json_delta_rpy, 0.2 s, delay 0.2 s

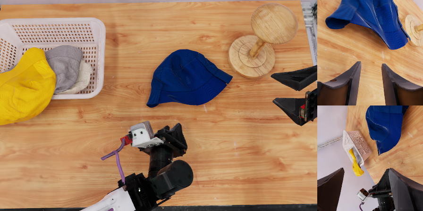R 353 -281 251, 69 42 -59, -51 -29 -81, 72. L 294 -36 107, 95 -9 -31, 12 -79 60, 33. Camera 149 1 823, 28 0 -96, -2 -100 0

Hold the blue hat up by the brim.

{"left": {"position": {"x": 3.7, "y": -1.7, "z": 4.0}, "rotation": {"roll": 12.1, "pitch": -0.3, "yaw": -4.5}, "grip": 0.40}}
